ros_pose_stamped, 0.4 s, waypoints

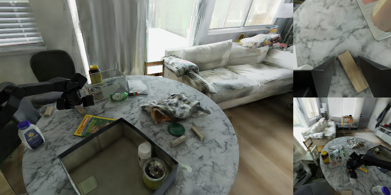R 552 200 18, 28 40 -87, 79 -62 -3, 47. Camera 223 -507 562, 68 46 -57, 57 -82 1
pose: {position: {x: 0.5519, y: 0.1997, z: 0.0181}, orientation: {x: -0.872, y: -0.420, z: -0.220, w: 0.123}}
gripper: {position: 0.0474}

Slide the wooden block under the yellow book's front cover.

pose: {position: {x: 0.5523, y: 0.1996, z: 0.0190}, orientation: {x: -0.872, y: -0.419, z: -0.222, w: 0.123}}
gripper: {position: 0.0262}
